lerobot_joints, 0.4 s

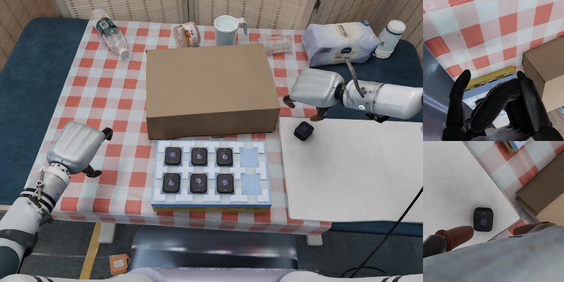R joints 57 -62 -1 -83 -103 35 -10, 450 -231 125, 0 0 -100, 64 77 0, 47, tips -5 88 130, -13 126 157, -17 76 90, -33 82 79, -47 83 64. L joints -23 -78 6 -112 68 81 54, 327 260 107, 16 -45 -88, 94 -20 27, 74, tips 30 82 134, 44 144 144, 33 86 79, 49 84 69, 60 88 52. Camera 13 15 723, 50 -2 -87, 0 -100 2
{"right_j1.pos": 56.8, "right_j2.pos": -62.1, "right_j3.pos": -0.8, "right_j4.pos": -83.2, "right_j5.pos": -103.0, "right_j6.pos": 35.4, "right_j7.pos": -9.7, "right_grip.pos": 46, "right_thumb_x.pos": -5.5, "right_thumb_y.pos": 87.6, "right_thumb_z.pos": 130.2, "right_index_x.pos": -13.4, "right_index_y.pos": 126.2, "right_index_z.pos": 156.8, "right_middle_x.pos": -17.4, "right_middle_y.pos": 75.9, "right_middle_z.pos": 90.0, "right_ring_x.pos": -32.5, "right_ring_y.pos": 82.1, "right_ring_z.pos": 78.9, "right_little_x.pos": -47.2, "right_little_y.pos": 83.1, "right_little_z.pos": 64.4, "left_j1.pos": -23.1, "left_j2.pos": -78.5, "left_j3.pos": 6.3, "left_j4.pos": -111.8, "left_j5.pos": 68.1, "left_j6.pos": 81.5, "left_j7.pos": 53.5, "left_grip.pos": 75, "left_thumb_x.pos": 30.2, "left_thumb_y.pos": 81.9, "left_thumb_z.pos": 134.2, "left_index_x.pos": 44.4, "left_index_y.pos": 144.1, "left_index_z.pos": 143.5, "left_middle_x.pos": 32.8, "left_middle_y.pos": 85.7, "left_middle_z.pos": 78.9, "left_ring_x.pos": 49.4, "left_ring_y.pos": 84.4, "left_ring_z.pos": 69.2, "left_little_x.pos": 59.6, "left_little_y.pos": 88.3, "left_little_z.pos": 52.1}

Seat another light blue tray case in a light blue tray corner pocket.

{"right_j1.pos": 52.6, "right_j2.pos": -69.9, "right_j3.pos": -2.2, "right_j4.pos": -73.0, "right_j5.pos": -103.6, "right_j6.pos": 38.4, "right_j7.pos": -9.0, "right_grip.pos": 53, "right_thumb_x.pos": -5.4, "right_thumb_y.pos": 87.9, "right_thumb_z.pos": 129.9, "right_index_x.pos": -13.5, "right_index_y.pos": 125.8, "right_index_z.pos": 156.7, "right_middle_x.pos": -17.4, "right_middle_y.pos": 75.9, "right_middle_z.pos": 90.0, "right_ring_x.pos": -32.5, "right_ring_y.pos": 82.1, "right_ring_z.pos": 78.9, "right_little_x.pos": -47.2, "right_little_y.pos": 83.1, "right_little_z.pos": 64.4, "left_j1.pos": -23.1, "left_j2.pos": -78.5, "left_j3.pos": 6.3, "left_j4.pos": -111.8, "left_j5.pos": 68.1, "left_j6.pos": 81.5, "left_j7.pos": 53.5, "left_grip.pos": 75, "left_thumb_x.pos": 30.1, "left_thumb_y.pos": 81.7, "left_thumb_z.pos": 134.5, "left_index_x.pos": 44.3, "left_index_y.pos": 144.7, "left_index_z.pos": 143.5, "left_middle_x.pos": 32.8, "left_middle_y.pos": 85.7, "left_middle_z.pos": 78.9, "left_ring_x.pos": 49.4, "left_ring_y.pos": 84.4, "left_ring_z.pos": 69.2, "left_little_x.pos": 59.6, "left_little_y.pos": 88.3, "left_little_z.pos": 52.1}
